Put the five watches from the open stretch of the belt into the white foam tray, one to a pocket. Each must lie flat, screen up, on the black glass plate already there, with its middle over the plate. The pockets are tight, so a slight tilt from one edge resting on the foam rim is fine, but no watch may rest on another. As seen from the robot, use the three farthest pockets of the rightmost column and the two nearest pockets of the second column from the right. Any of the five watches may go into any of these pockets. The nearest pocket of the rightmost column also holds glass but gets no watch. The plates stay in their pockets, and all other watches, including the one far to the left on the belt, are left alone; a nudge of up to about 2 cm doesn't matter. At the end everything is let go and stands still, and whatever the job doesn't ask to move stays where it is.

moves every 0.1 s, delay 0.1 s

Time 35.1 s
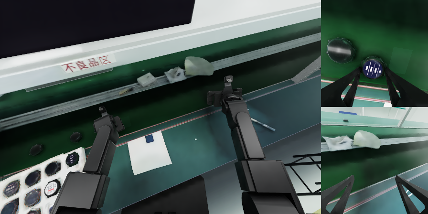C560 R573631349508554584599484501099e580606231 L438661309488597522587500550058e435608223

L498499500500500501484
L499493500
L499486500
L499473501
L500461503
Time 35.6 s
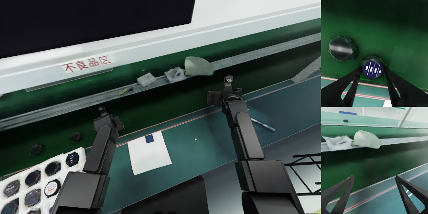C560 R573631349508554584599484501099e580606231 L439659308488598519586501550058e435608223

L493452496503499501490
L488449486503498501490
L479461466504498501490
L473477447503498501490
L467491434500497501490
